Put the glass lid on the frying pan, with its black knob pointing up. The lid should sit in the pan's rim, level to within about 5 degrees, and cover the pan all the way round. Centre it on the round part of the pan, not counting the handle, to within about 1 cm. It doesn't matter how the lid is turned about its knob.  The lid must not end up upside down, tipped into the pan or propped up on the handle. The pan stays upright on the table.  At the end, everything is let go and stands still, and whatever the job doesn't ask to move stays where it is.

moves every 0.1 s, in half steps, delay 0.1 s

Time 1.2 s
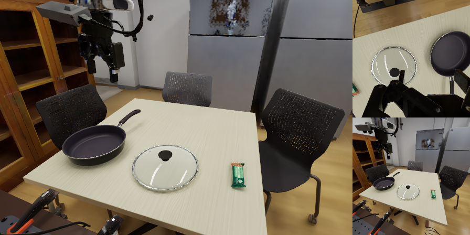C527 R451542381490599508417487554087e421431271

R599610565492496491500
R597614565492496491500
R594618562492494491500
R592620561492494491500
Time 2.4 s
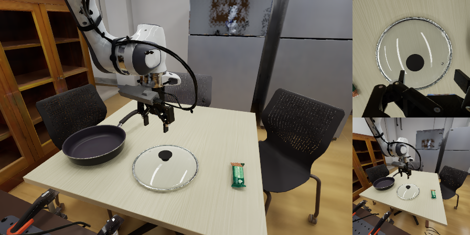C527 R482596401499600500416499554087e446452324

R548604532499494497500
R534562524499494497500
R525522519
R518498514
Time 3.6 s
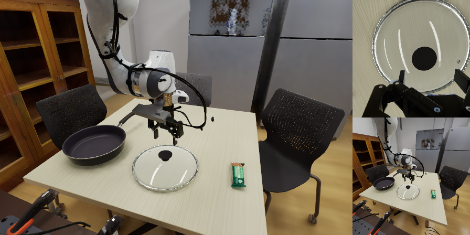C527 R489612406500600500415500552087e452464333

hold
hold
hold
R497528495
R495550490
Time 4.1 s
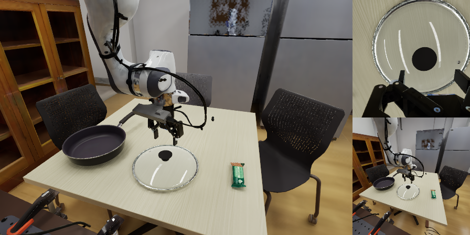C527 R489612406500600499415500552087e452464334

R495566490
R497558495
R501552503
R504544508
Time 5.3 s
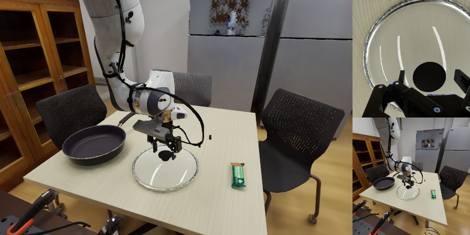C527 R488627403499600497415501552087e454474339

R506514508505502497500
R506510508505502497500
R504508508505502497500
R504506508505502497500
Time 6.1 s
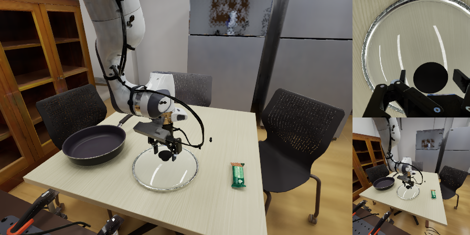C527 R488629403500600498415501552079e455475339

R501504503503502499460
R499502502502502501460
R497500501502502501460
R497500501502502501460
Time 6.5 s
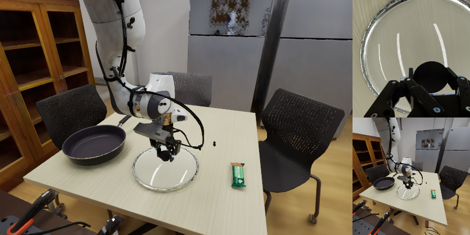C527 R489629404500600499415501552059e455475340

R497500501502502501460
hold
hold
hold
hold
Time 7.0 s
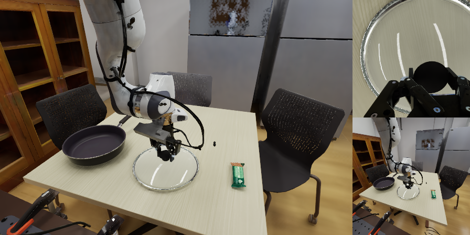C527 R489629404500600500415501552059e455475340

hold
R496500499
R496500499
R497500497
R497500497
R495500496
R495500496
R495500496
R495490496
R494482498
R488462498
R483444501
R468414507
R460386514
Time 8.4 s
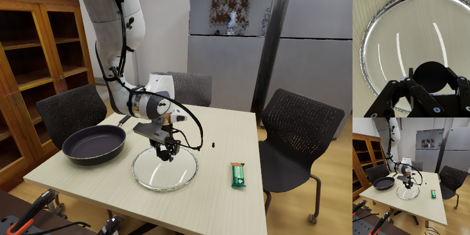C527 R488629404500600501415499553059e454474339

R438362522
R418348526
R398350530
R388358529
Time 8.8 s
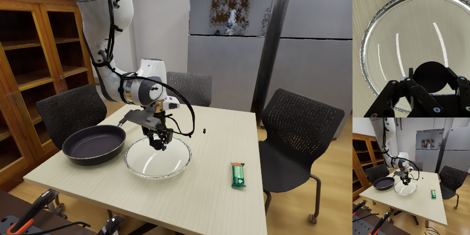C527 R479616409499600502415498553059e449466336

R379372528
R379384528
R378398532
R378406534
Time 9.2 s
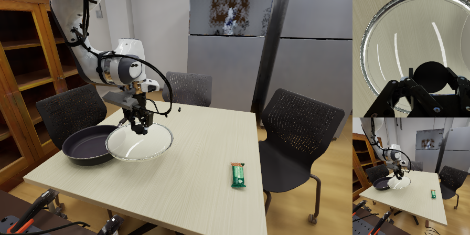C527 R460602415499600501415498553059e439457333

R376418538
R377426542
R376434546497498495490
R378440553497498495490
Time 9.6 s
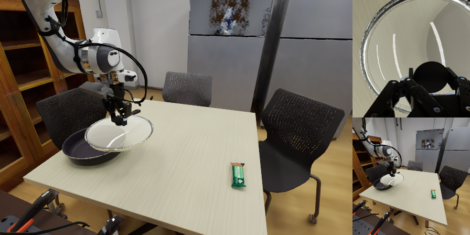C527 R439596420497600501415497553059e431454331

R379450558497498495490
R379458562498498493490
R380472566498498493490
R381484571499498491490
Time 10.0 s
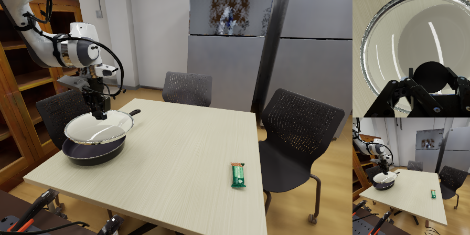C527 R417592426496600501415497553059e423455333

R422488559499498491490
R464486545499498491490
R502480534497498491490
R521474526497498491490
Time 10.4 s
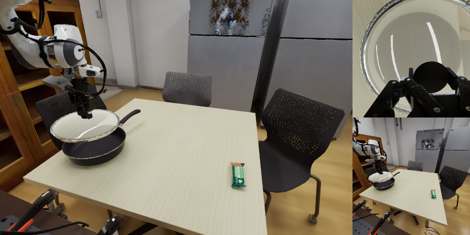C527 R402594431496600500415496553059e418459336

R524468524499498491490
R520468521499498489490
R515472518501498492490
R508480509
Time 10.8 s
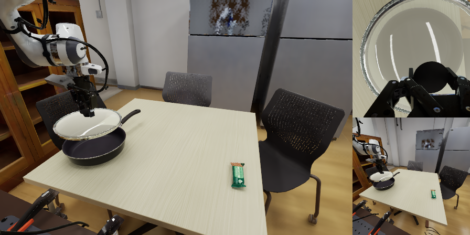C527 R404592433498600500415498553059e418459337

R502490501
R497496495
R496498492
R498498493
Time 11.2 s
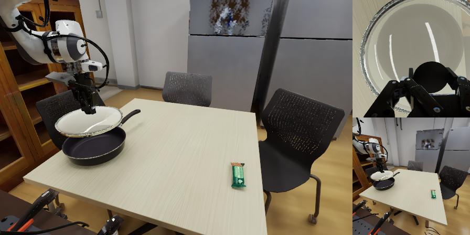C527 R405591434500600500415500552059e417459337

R500498494
R502498494
R504498495
R502498494
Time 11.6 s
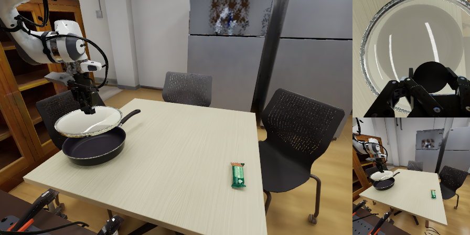C527 R405591434500600500415500552059e417459337

R500498494
R499500496
hold
hold
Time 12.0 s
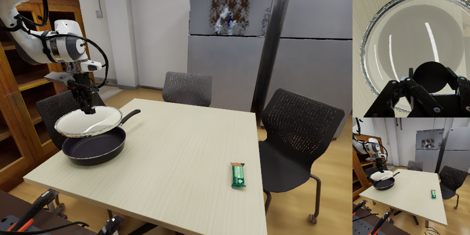C527 R405590434500600500415500552059e417459336

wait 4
R499530502
R499560502
R501560504
R500574506
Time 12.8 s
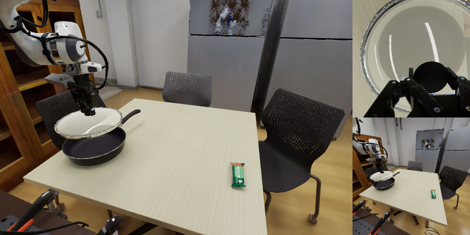C527 R405593433500600499415501552059e417460337

R501576511
R502574513
R503558516
R503550518
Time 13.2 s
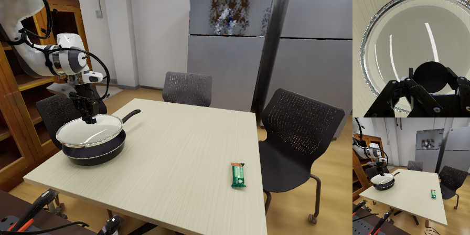C527 R405602431500600499415500552059e417464340

R501544521
R501540523
R503540524
R503534524
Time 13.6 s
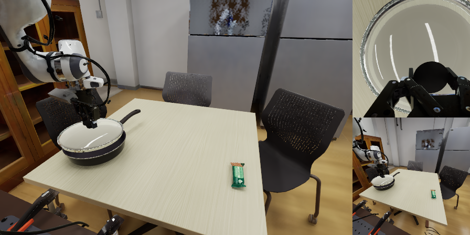C527 R405606431500600499415500552059e416466342

R503532522
R503532522
R501534521
R501532521
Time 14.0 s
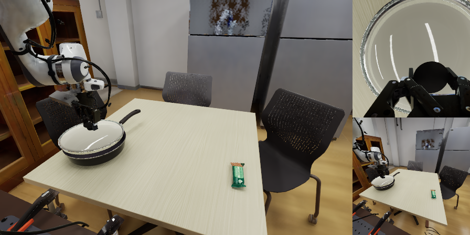C527 R405609431500600499415500552059e416468343

R501532521
R501526521
R501522521
R501520521
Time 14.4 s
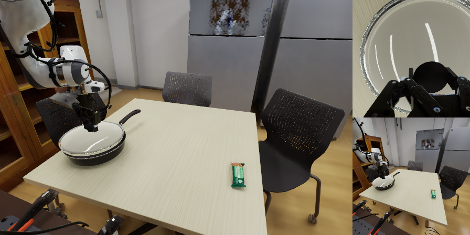C527 R405611431500600499415500552059e416469344

R501518521
R501518521
R503516518
R502514513
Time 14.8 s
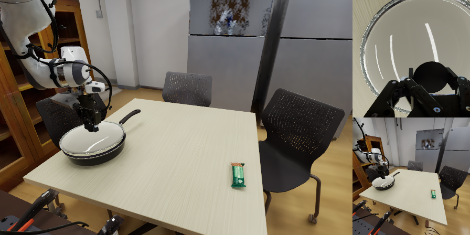C527 R405612432500600500415500552059e416470344

R502508507
hold
hold
R501496498
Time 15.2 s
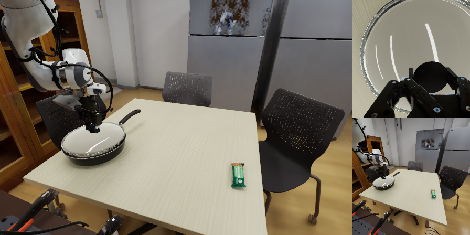C527 R405614434500600500415500553059e416472346

R501496496
R499496496
R499496496
R501496492
R501498490
R501500492
R500504494
R500506494
R500508494
R501512492
R501514492
R500516494
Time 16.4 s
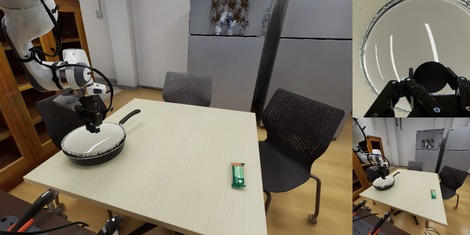C527 R405614434500600500415500552059e416473346

R500514494
R499512496
R501508496
R501506498
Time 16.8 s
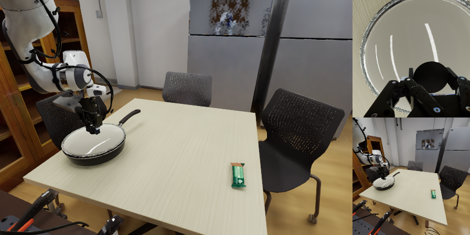C527 R405615434500600500415500552059e416473346

R501506496
R501506496
R501506496
R501504496
R501504496
R501504496
R501504496
R501504496
R501504496
R501504496500500500528
R501504496500500500528
R501500496500500500528
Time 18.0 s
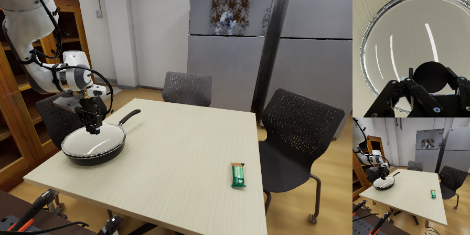C527 R405615434500600500415500552062e416473346

R499496496498500499521
R497482495498500499512
R497470495
R497446495
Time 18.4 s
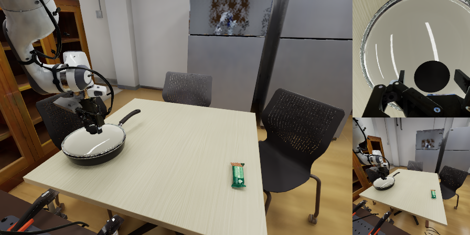C527 R406615434500600501415499553087e416473346

R496428492
R496404486
R498386480492500499500
R497386478492500499500
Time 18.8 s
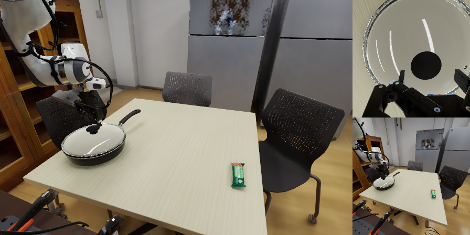C527 R406606436500600503415498553087e416468343

R497392476492500499500
R495426475494500500500
R494460473493500502500
R493484475491500501500
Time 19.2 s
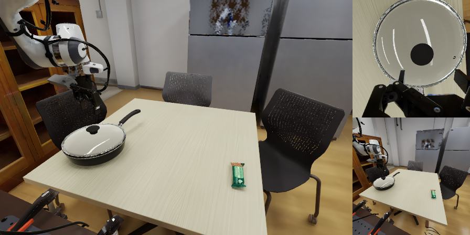C527 R406592436501600503415499553087e417461338

R493496477491500501500
R493496481491500501500
R493496483493500502500
R494494487
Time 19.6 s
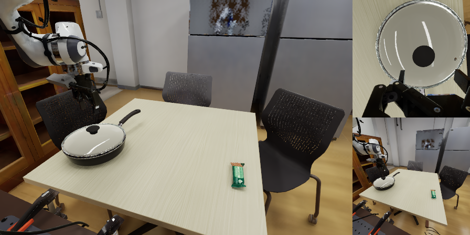C527 R406592434501600501415500553087e417459337

R492492493
R493494496
R492496498
R496498501
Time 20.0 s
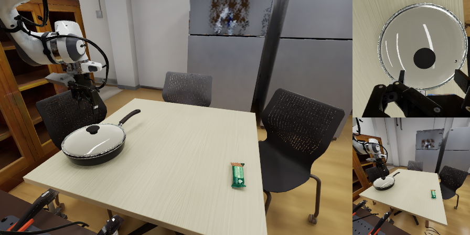C527 R406591433501600500415501552087e417459336

R498502499
hold
hold
hold
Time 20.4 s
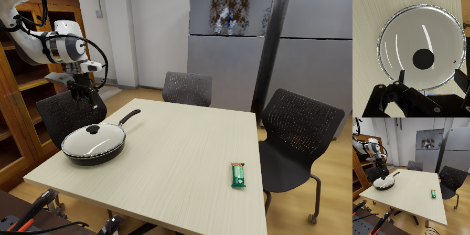C527 R405591433500600500415500553087e417459336

hold
hold
hold
hold
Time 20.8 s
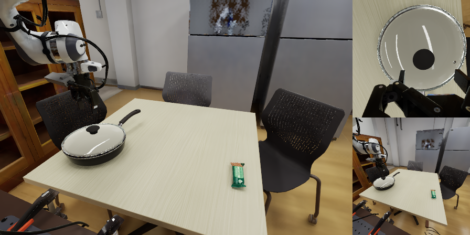C527 R405591433500600499415500553087e417459336

hold
hold
hold
hold
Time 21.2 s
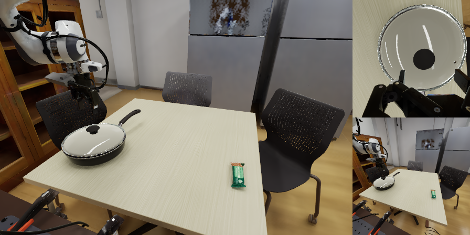C527 R405591433500600499415500553087e417459336

hold
hold
hold
hold
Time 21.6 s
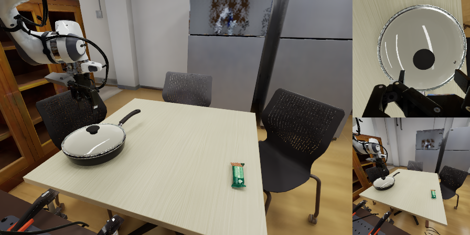C527 R405591433500600499415500553087e417459336

done
